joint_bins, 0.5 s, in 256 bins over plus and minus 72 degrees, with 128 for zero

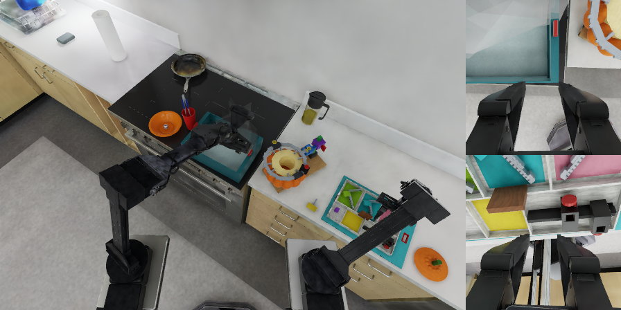R joints -55 43 0 -3 64 -11, 212 -610 84, -23 22 -95, -67 -74 -1, 30. L joints -39 22 -1 5 45 -11, 427 -14 260, 35 -20 -92, -48 -88 1, 38. Camera -99 -23 1082, 51 2 -86, 5 -100 1

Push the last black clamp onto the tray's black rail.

133 121 137 137 124 145 97 119 141 113 132 131 120 26
